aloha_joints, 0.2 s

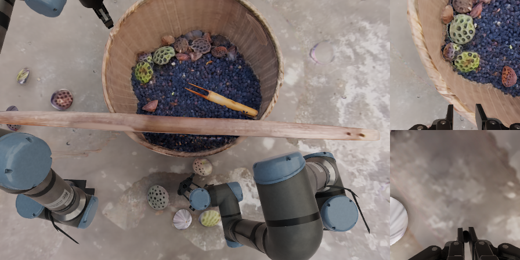R joints 13 -126 -130 -14 90 48, 25 -56 65, -1 0 -100, 82 -57 -1, 10. L joints -101 -109 -63 -96 90 43, 601 273 561, 3 -1 -100, -81 -58 -2, 29. Camera 61 -68 1307, 23 4 -97, 4 -100 -3
[-1.758, -1.905, -1.091, -1.683, 1.571, 0.758, 0.34, 0.232, -2.194, -2.268, -0.249, 1.576, 0.839, 0.11]

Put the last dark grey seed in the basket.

[-1.758, -1.905, -1.091, -1.683, 1.571, 0.758, 0.35, 0.221, -2.121, -2.207, -0.361, 1.572, 0.836, 0.00]
